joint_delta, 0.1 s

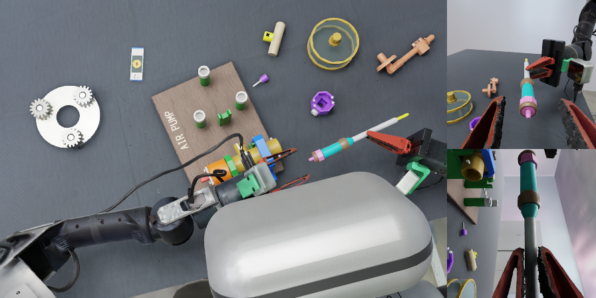R joints -21 98 -49 -34 37 -109, 270 -236 170, 56 83 1, 0 -1 100, 9. L joints 5 145 -45 113 18 -65, 249 -77 202, 17 -99 -1, -99 -17 -1, 42. Camera 166 75 1037, 17 -5 -98, -26 -96 0

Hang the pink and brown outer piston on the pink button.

R504526470494500510491 L500500500500500500501
